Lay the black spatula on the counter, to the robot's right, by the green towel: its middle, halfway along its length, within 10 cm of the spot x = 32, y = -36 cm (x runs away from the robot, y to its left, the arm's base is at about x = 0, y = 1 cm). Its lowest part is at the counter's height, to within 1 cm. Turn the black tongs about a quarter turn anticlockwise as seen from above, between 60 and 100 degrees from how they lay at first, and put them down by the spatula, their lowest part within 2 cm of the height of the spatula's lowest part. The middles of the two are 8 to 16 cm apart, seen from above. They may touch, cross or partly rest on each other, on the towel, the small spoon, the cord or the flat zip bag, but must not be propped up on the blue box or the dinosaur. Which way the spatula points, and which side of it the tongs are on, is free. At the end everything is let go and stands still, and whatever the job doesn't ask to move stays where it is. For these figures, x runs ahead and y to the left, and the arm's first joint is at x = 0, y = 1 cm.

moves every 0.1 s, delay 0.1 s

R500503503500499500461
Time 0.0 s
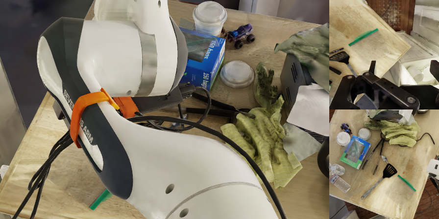C551 R467692396473596504415478452088e517633279

R500505506500499499461
R499515518500497498463
R498523529501495497473
R498525532501495497482
R498528536501494496491
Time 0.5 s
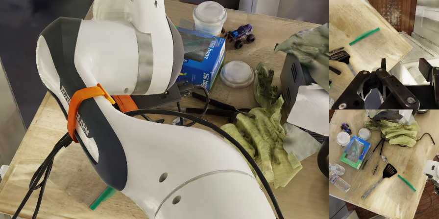C551 R466697401474597503416479450049e515631283

R498528539501494496500
R499528543501493495500
R499529545501493495500
R499529547501493495500
R498529547501493495500
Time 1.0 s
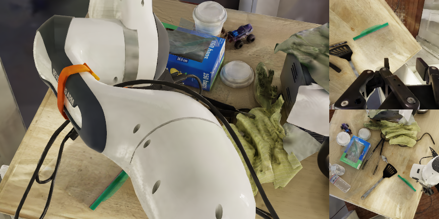C551 R465707411478598501418483445049e509627295

R497529548501493495500
R496529548501493496500
R495529548501493496500
R495529548501493497500
R495529548501493497500
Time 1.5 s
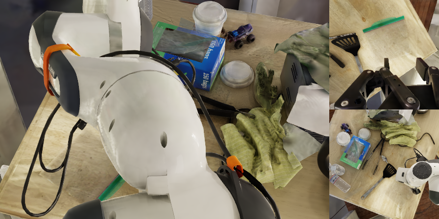C551 R465720425485599500422488438049e499626311

R495529548501493497500
R495530548501494497500
R494530548501494496500
R494530549501493496500
R495530549501493496500
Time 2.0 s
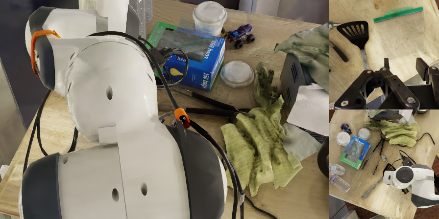C551 R464732439490599499427492432049e487628327

R495530550501493496500
R497531550502493497500
R498531550502494497500
R498529548502494497500
R497526544501494497500
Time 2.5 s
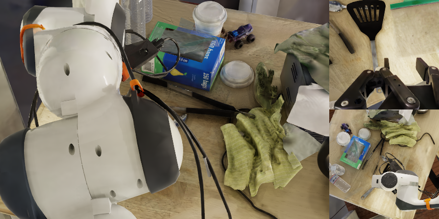C551 R462744453496600499432496427049e476636341

R496521538501495498500
R495516533501496499500
R496512528501497500500
R496508523501497501500
R496506519501497501500
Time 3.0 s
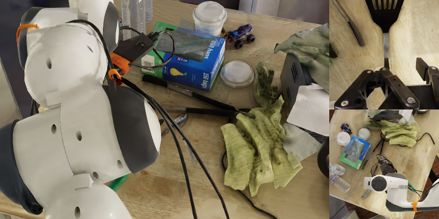C551 R462752463501600499436500423049e470644351

R496505517
R496504515
R496504514
R497503513500498502500
R497503512
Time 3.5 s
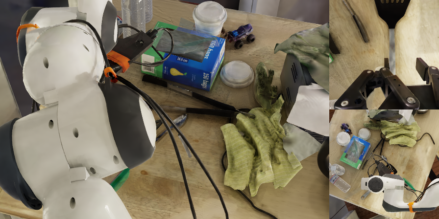C551 R462755467502600500437501422049e469647355

R496502510
R496500507
R496499505
R496497504
R496497504
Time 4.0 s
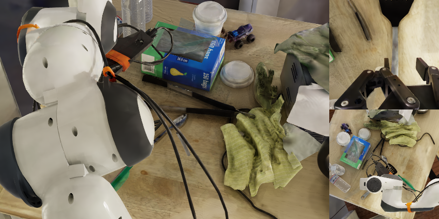C551 R462756469502600500438501422049e468649357

R496497504
R498498503
R499499502
hold
hold
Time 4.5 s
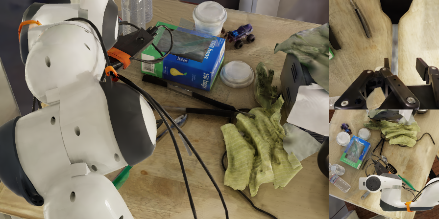C551 R461755470500600500438500421049e469649357

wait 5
R501512499
R501524499
R501538502
R501548505
R501542506
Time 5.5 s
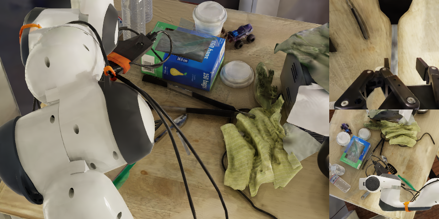C551 R460761469500600498438498421049e468652359

R501540506
R501536505
R500529504
R501524502
R501517501
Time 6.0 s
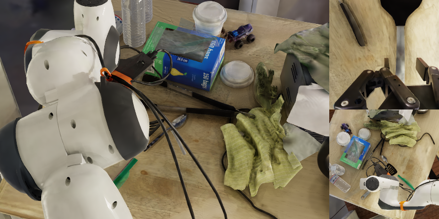C551 R461776470500600497438498421049e466658364

R501512499
R501506499
R501503499
hold
hold
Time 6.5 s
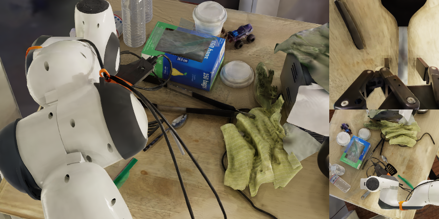C551 R461780470500600498438498421049e466660365

R501500498
R500499497
R500497497501500500460
R499496497500500500460
R499495498500500500460
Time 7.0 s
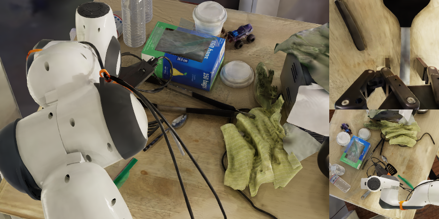C551 R461781470500600500438500421041e466659365

R500497498500500500464
R500499498500500500473
R500500499500500500482
R500501500500500500485
R500501501500500500485
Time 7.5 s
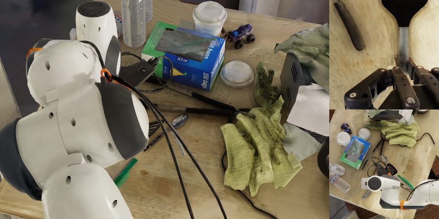C551 R461780469500600500438500421016e466658364

R500500501500500499485
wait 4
R500496501
R500492501
R501476501
R502461501
R503451500
R504447498
R505459497
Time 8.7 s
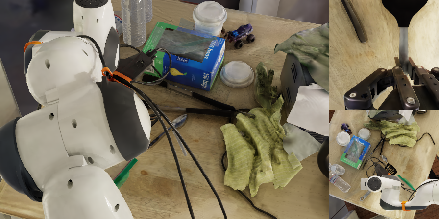C551 R460771470499600501439500421016e467655362

R505472497
R505487497498501498490
R506496497498502497490
R506499498498502497490
R506499498498501497490
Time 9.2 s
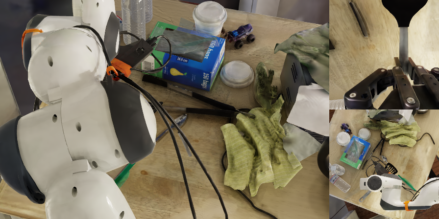C551 R459763470497600501439500421016e469651359

R506499498498501497490
R506499498498501497490
R505499499499501497490
R503499501
R501499502
R499499502
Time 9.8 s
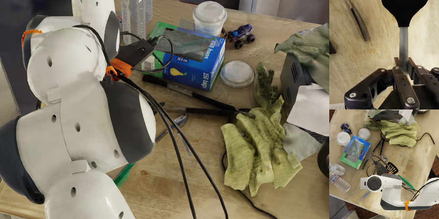C551 R461763469500600500439500421016e469651359

R499499502
hold
hold
R501501501
R501502501
R500502501
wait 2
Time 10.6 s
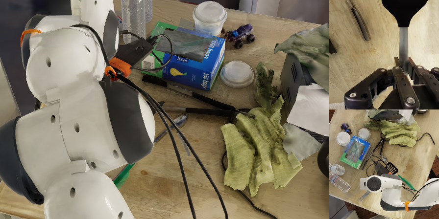C551 R461762469500600500439500421016e468651359

hold
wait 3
R503500498500502501490
R505500495500503501490
R516500485500509501490
R525500474500514501490
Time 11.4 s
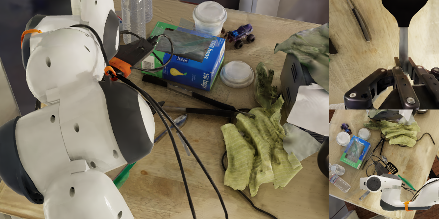C551 R462762470501600500437501422016e469651359

R522500474500512501490
R523497468501514502490
R524495463501516502490
R523495462502516502490
R526495458502517502490
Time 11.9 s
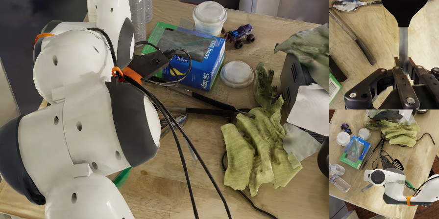C551 R472764463502600498425500434016e471648356

R528495456502518502490
R525495458502517502490
R526495457502517502490
R527495456502518502490
R524495459503517502490
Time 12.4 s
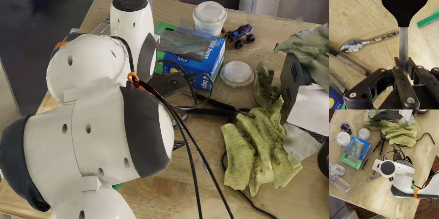C551 R484763453502600498412501453016e475641349

R525496458503517502490
R526496456503518502490
R523496459502517502490
R523496458503517502490
R524496458503518503490
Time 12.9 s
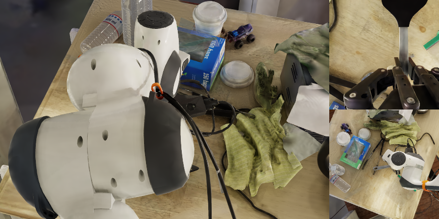C551 R497763441503600498403502474016e481635342

R521496461503516503490
R522497459503517503490
R522497459503518503490
R519497462503516503490
R519497463503516503490
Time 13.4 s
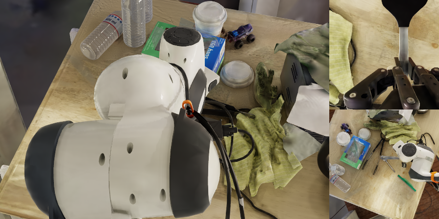C551 R509763429503600497400503497016e487631335

R520497464504516503490
R515511472504513503490
R509522480504510503490
R502523488503506502490
R497526494502504502490
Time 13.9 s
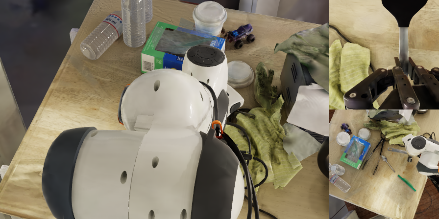C551 R518765420502600498401502513016e493629330

R496526498502502502490
R496527500
R497525500
R499522498
R499518497
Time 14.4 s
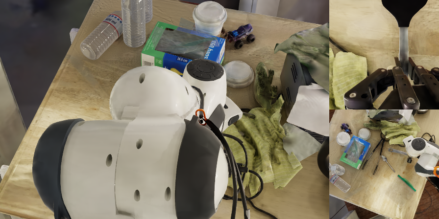C551 R517773419501600498401502516016e489631335

R499515497
R499513497503499502490
R498512496503499502490
R498512495502500502490
R498509495
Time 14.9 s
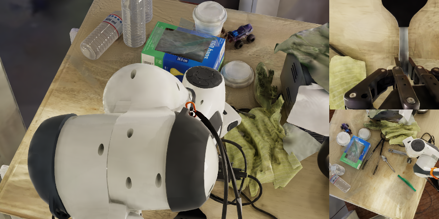C551 R517778419502600498401502516016e487633339

R498507496
R498505497503499502490
R498504498503499502490
R498503498503500502490
R498503497503500502490
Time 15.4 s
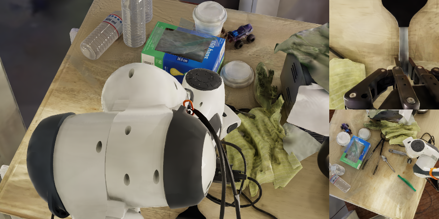C551 R517779418502600498401502516016e486633340

R498503497502500501523
R498501497501500501523
R498500498501500501523
R498498500501500501514
R498498500501500501506
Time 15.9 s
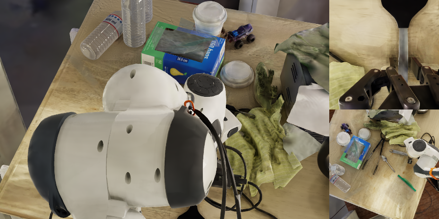C551 R517780418501600500401501516036e487633340

R498498499
R498498499
R499498499
hold
hold
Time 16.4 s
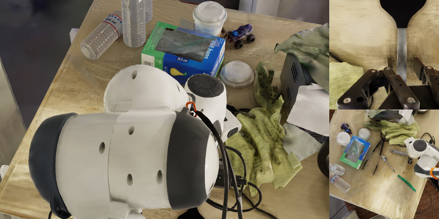C551 R517779418500600500401500516039e487633339

hold
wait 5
R501495500
R501489500
R501471500
R501454499
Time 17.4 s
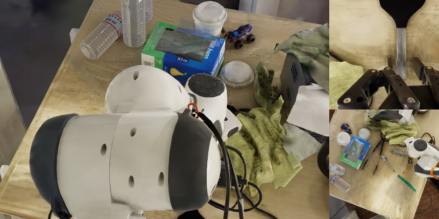C551 R517778418500600501401500515039e488632337

R498440501499503500500
R495433504499507501500
R496442511499514502500
R498454517499520501500
R501474523498524500500
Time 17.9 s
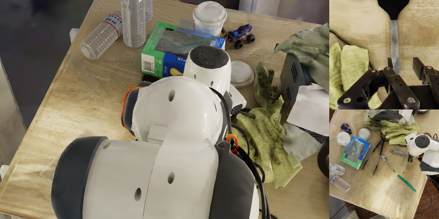C551 R517759421499600502402498522039e496628325

R504489527496526498500
R504498530495528497500
R503503534495529497500
R503505537495529497500
R502506538495529497500
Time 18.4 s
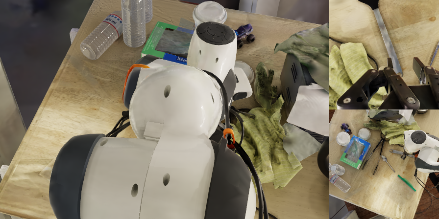C551 R517753430497600504414495551039e495628327

R502506538495529497500
R502505538495529497500
R501505538496529497500
R501505538496529498500
R501505538496529498500
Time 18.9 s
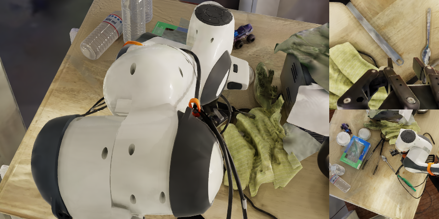C551 R518753441498600503437496578039e488633338

R501505538496529498500
R502505538496529498500
R502505538496529499500
R501505538496529499500
R501505537496528499500
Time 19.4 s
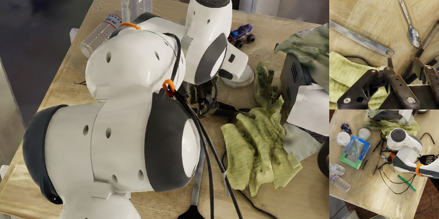C551 R518753453499600503468496595039e482639348

R500506529496521499500
R499506526496518499500
R498506523496517499500
R497505522496516499500
R496505520497514499500
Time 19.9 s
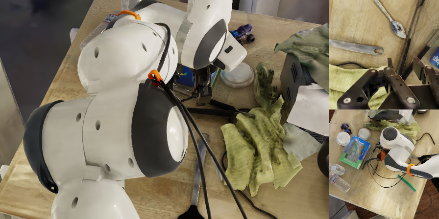C551 R519754462500600503492497600039e479644355

R496505518497512499500
R495505516497511500500
R495505515497511500500
R495505514497510500500
R495505512497509500500
